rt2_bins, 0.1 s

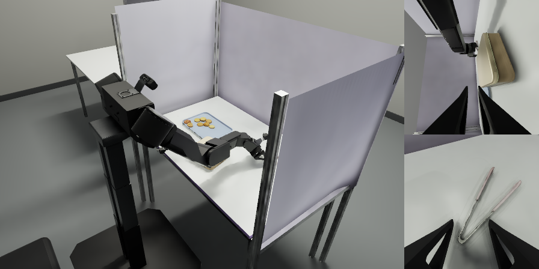R 660 -180 24, 63 -24 -74, -37 -93 -1, 66. L 292 94 109, 80 -59 -8, -7 3 -100, 18. Camera -396 -1059 1075, 49 67 -56, 81 -59 0

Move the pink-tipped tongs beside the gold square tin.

0 128 128 127 128 128 128 85 128 128 128 128 128 128 210
